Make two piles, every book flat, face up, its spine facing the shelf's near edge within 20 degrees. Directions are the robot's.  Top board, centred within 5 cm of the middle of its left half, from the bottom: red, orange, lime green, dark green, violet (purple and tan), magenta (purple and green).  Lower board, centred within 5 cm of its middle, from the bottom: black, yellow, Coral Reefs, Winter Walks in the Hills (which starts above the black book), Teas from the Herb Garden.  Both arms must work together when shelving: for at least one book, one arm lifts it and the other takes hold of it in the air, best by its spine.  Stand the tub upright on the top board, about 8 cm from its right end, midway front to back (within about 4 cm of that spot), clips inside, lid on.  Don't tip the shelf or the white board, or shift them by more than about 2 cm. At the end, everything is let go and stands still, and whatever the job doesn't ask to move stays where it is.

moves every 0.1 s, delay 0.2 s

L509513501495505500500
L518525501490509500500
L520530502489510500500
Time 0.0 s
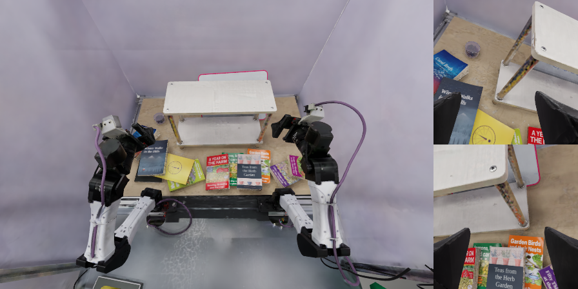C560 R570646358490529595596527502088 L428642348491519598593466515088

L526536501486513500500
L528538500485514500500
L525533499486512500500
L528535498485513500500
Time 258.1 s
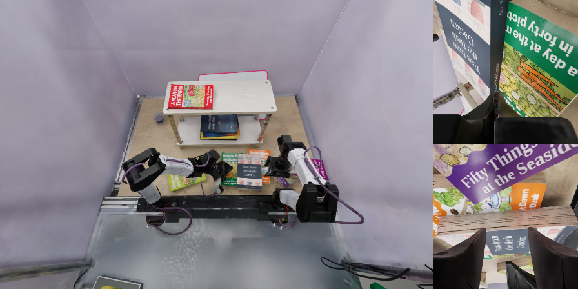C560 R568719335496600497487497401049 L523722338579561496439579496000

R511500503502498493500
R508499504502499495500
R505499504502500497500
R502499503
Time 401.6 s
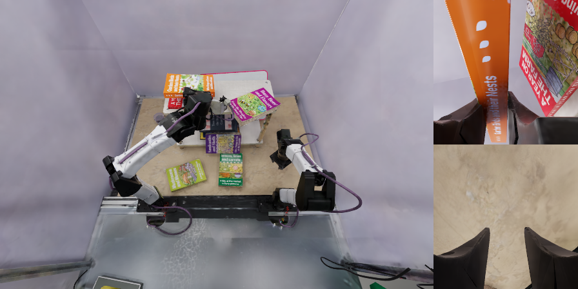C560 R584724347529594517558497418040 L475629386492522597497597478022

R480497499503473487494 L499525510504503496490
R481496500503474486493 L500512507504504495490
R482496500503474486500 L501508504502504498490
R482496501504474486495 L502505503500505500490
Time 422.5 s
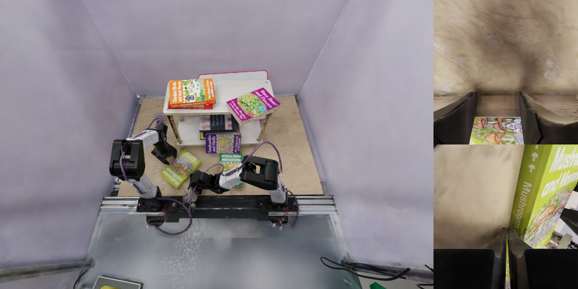C560 R465735333429567523439426527000 L436734357497600501562501578050

R497498498 L522491452483501488500
R494498493 L518491448483501488500
R490501489 L515491444483501488500
R488505488 L512491441482502488500
R488504490 L514492445482503488500
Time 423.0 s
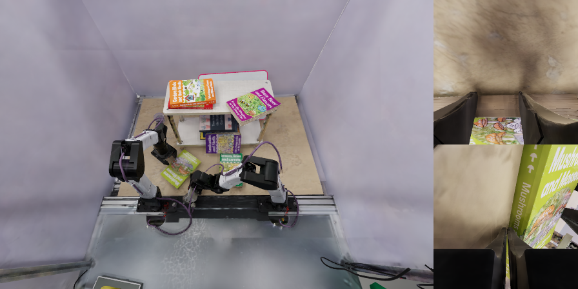C560 R465735332430567524438426527000 L436734356498600502561500580050

R490504493 L517492450482504488500
R494501497498498502514 L522492455482506488500
R497498500497498502511 L525492459482506488500
R500493498498498506524 L524493460482506488500
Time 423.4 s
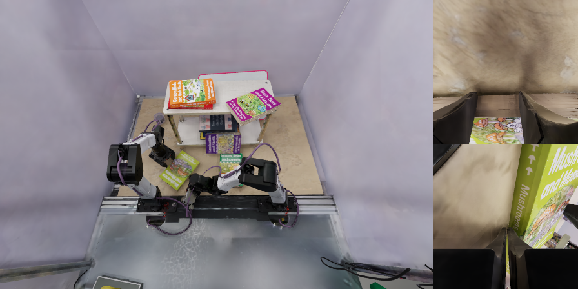C560 R464735331431567526438426527000 L434734354498600502559500581050

R505491493499497508518 L526493459482505487500
R506489493500497509528 L526493458482505487500
R506490494500497508518 L528494457481504486500
R504490496501497507525 L527494459482504487500
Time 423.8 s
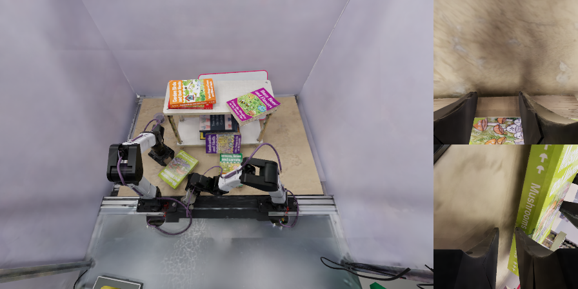C560 R464733331428564526442423526021 L433734355495600504560500580050

R503491498501498506517 L527494460482504487500
R502490499501498507525 L527494461483504487500
R502491499501498506517 L528494461483504486500
R501490501501498506525 L527493462484504486500
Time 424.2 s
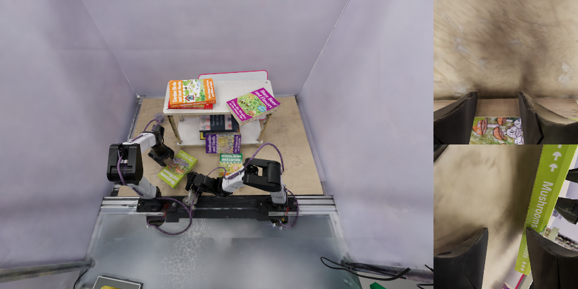C560 R465730330423559526447419525046 L432734355494600503560501580050

R501491502501499505517 L528493462484503486500
R499490503502499506525 L528493463484503486500
R499491504501499505516 L528493463484503486500
R494483505503498509511 L527493464484503486500
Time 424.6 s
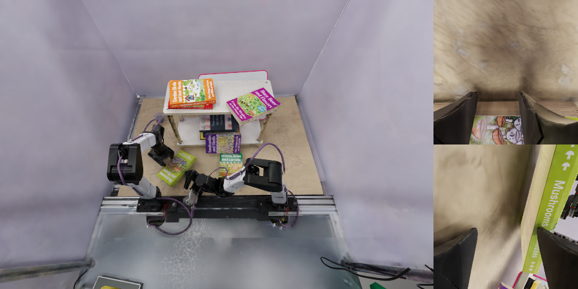C560 R464727330420553527452416523072 L432734355493600504561501580050

R490477506504498513500 L527493466485503487500
R485468507505498517500 L525493468486503487500
R480459509506498521500 L525494469486503488500
R480458509506498520500 L524494469487503488500
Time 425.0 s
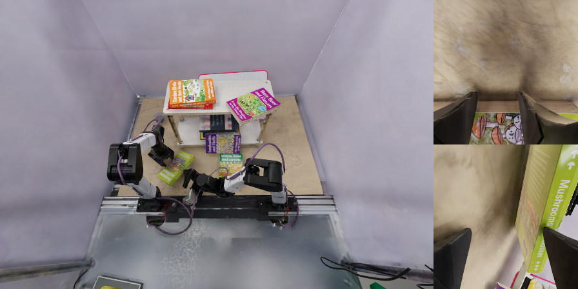C560 R463726330418550527455413522085 L432734355494600503561501580050

R479453510507498523500 L525493469486502488500
R480451510508498524500 L525493469487502488500
R481450510509499524500 L525493469487502488500
R484454509508499522500 L524493471487502488500
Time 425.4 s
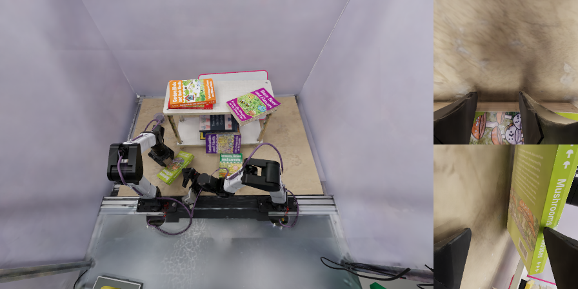C560 R460723331413542527463409520085 L432734354494600502561502579050

R486457510508500521500 L522493473488502489500
R488460510508500521500 L519494476490502491500
R489463510508500520500 L516494479491501492500
R492467509507501516500 L511495482492501494500
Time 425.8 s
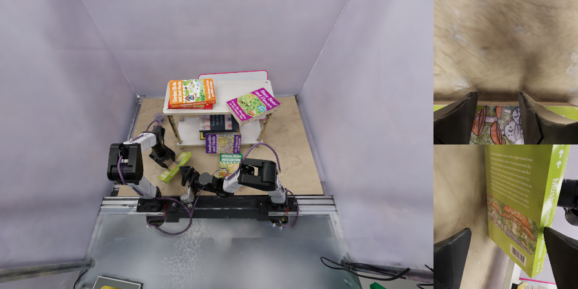C560 R457718332408529527475405517086 L435734352499600498562502578050

R495471508506501512500 L506496486494500496500
R497473508505502509500 L502497491496500499500
R498475508504502508500 L498499496
R499476509503502505500 L494500502501500503500
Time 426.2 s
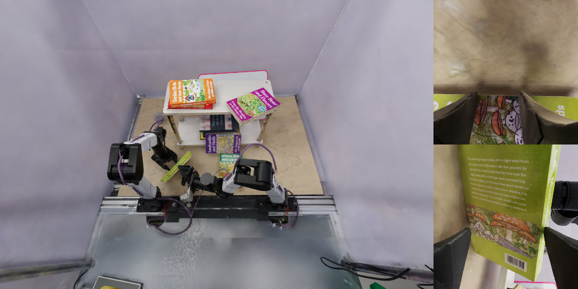C560 R455715332406520527484402514086 L439732347507599491562503578050

R499477510502502503500 L492501506503500504500
R500477509501502500494 L491502510505500505500
R500478507500502498494 L490502512506500505500
R502478507500502497493 L490502513506500506500
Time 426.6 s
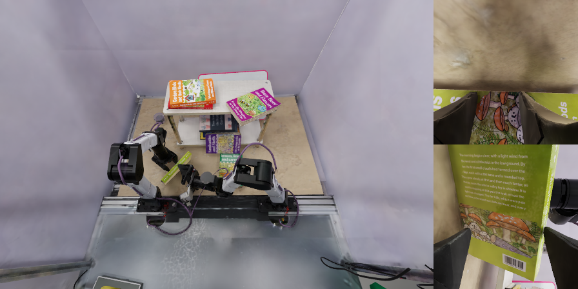C560 R455714334406520527483402513085 L440732345507599488563504578050

R502480507500502496500 L489502515507500506500
R501481505 L489502515507500506500
R501482503 L489502515507500506500
R501482503 L489502515507500506500
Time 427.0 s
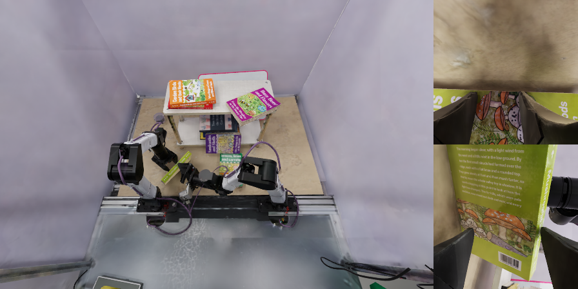C560 R455713335407525528478403514078 L440732345507599488563505578050

R501482503 L489502515507500506500
R500482503501501503500 L490502515507500505500
R499484502501501504500 L491501514507500504500
R499488501501501503500 L494501513506500503500
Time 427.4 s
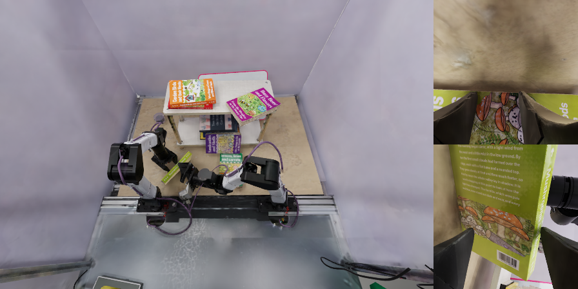C560 R456712336408527528476404515078 L439732345506599489563505578050

R498491500501500503500 L496500510505500502500
R497489500501500504500 L498500507503500501500
R497489500501500504500 L499500504
R497489500501500504500
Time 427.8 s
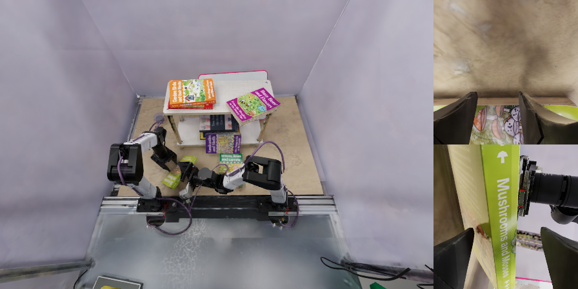C560 R456712336408528528475404515078 L438733348503600493563504578050

R497489500501500504500
R497490500501500504500
R498491500501500503500
R498493500
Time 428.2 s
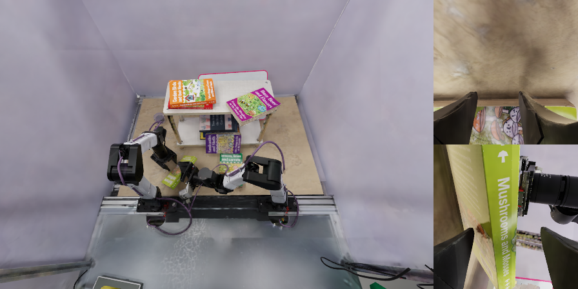C560 R456711336408527529477404515078 L438733348502600494563503578050

R499497500
hold
R501505500
R501507499
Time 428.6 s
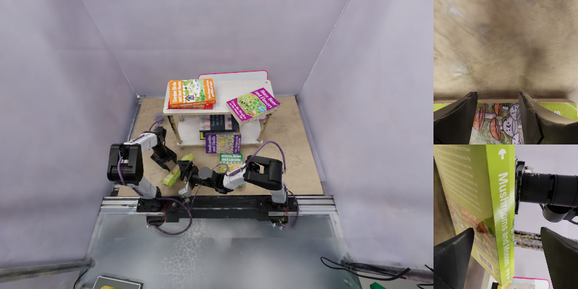C560 R455707336407523529480403514078 L438733348502600494563503578050

R501507499
R501507499
R501507499
R501507499
R501507499
R501507500
R501507500
R501506499
R501506499
R501506499 L491493509502500502500
R501506500 L482486519504499503500
R501506499 L483486518504499503500
R502507499496500494493 L480486516503500504500
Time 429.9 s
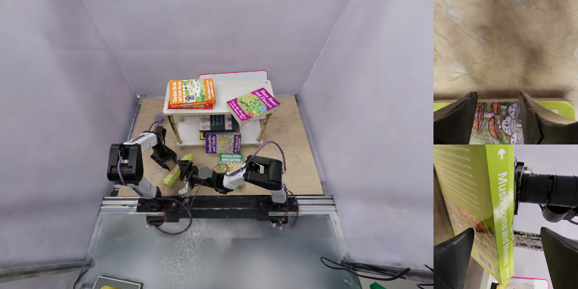C560 R455707336407523529480403514078 L437732350502600496563502578050

R502509498493500491493 L481489508500501505500
R502508499490500489495 L480488508500501505500
R500499499492500493500 L484492505499501505500
R500494499489500493493 L490499498497501504500
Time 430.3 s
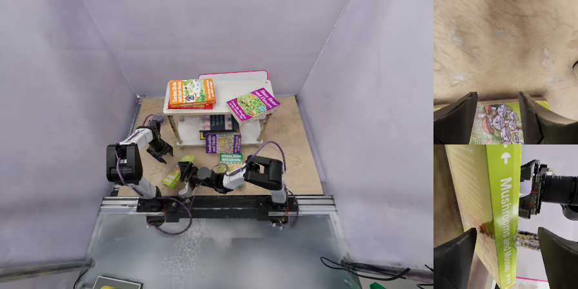C560 R456713336410534528470406517072 L431726359500600505561496579050

R499491499486500491493 L495503492496501503500
R499491499483501489489 L497505491495501502500
R499490498482501487493 L497505492496501502500
R502495497481501485489 L498505492496500502500
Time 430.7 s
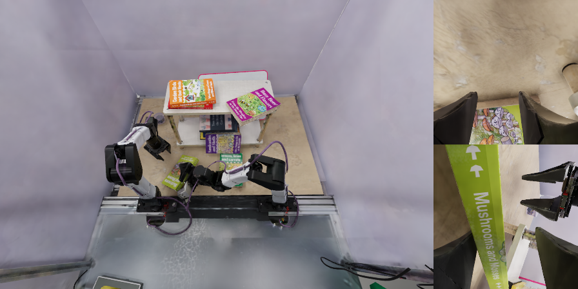C560 R457716336415546525459412525065 L429724361499600506562496579050

R505500495480500483493 L498504493496500501500
R506502495484500487495 L499504494497500501500
R506503495488500492500 L500503496
R507507494493501496482 L500502498
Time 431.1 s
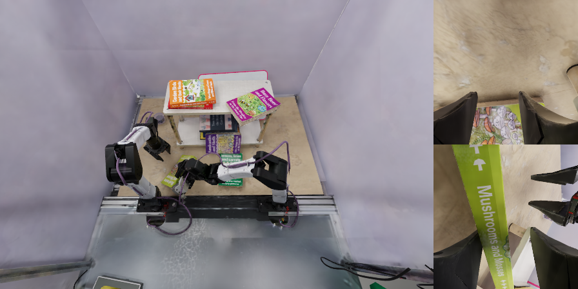C560 R456713336424563518447425538054 L429725359498600503562499579050

R506506494495501499482 L500501498
R504503495497501502469 L501501498
R505503495498501503481
R506504494498501503469
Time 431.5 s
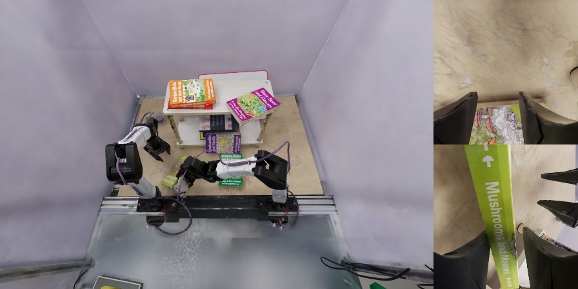C560 R457715335427567515443428541031 L429725359497600503562500579050

R507503495499501504476
R507502496499501503477
R506501496498501502477
R505500497
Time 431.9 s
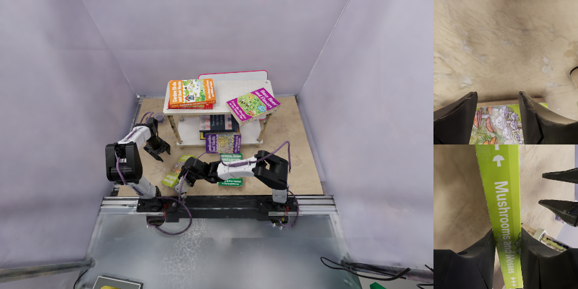C560 R458716335425565516445427540024 L429725359497600503562500579050

R505500497
R505500497
R505500497
R505500497
R504500497
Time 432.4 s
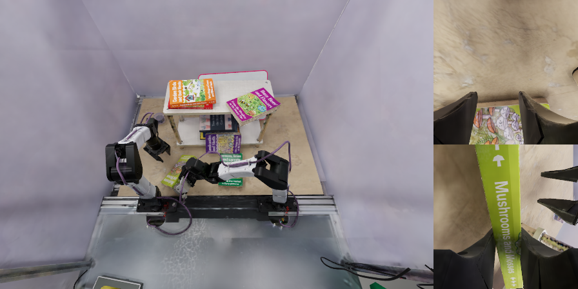C560 R458716335425564516446426540024 L429725359497600502562500579050

R502500497
R501501498
hold
hold
